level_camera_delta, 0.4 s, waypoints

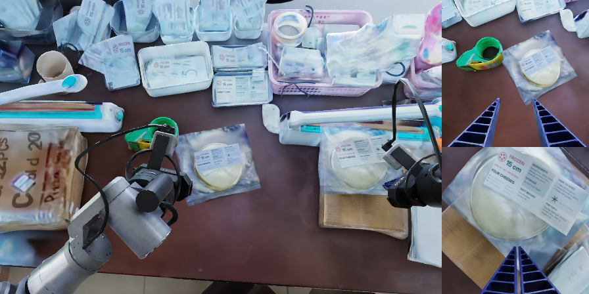R 399 924 246, -26 92 30, 75 0 66, 6. L -109 852 256, 13 83 54, 97 0 -23, 51. Camera 1028, 0 94 35, 100 0 0

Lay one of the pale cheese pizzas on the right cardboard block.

R510517518501502500524 L539534502499500500490
